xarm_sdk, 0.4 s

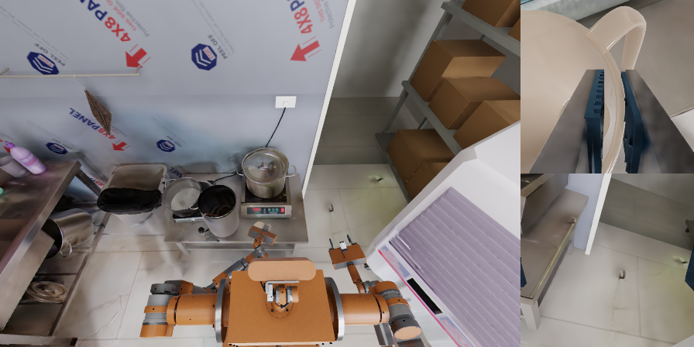R 380 -385 290, 92 1 -39, 13 -95 28, 88. L 513 19 122, 61 -19 -77, -37 -93 -7, 8. Camera -100 41 1488, 62 1 -78, 0 -100 -1
right.set_servo_cartesian([379.9, -385.2, 289.6, 144.6, -61.6, 39.6])
right.set_gripper_position(850)
left.set_servo_cartesian([513.4, 19.4, 122.0, -175.1, -39.6, -25.0])
left.set_gripper_position(76)

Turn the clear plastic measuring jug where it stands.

right.set_servo_cartesian([379.9, -382.7, 288.3, 144.7, -61.6, 39.4])
left.set_servo_cartesian([507.2, 27.0, 122.4, -175.1, -39.4, -36.0])
left.set_gripper_position(0)
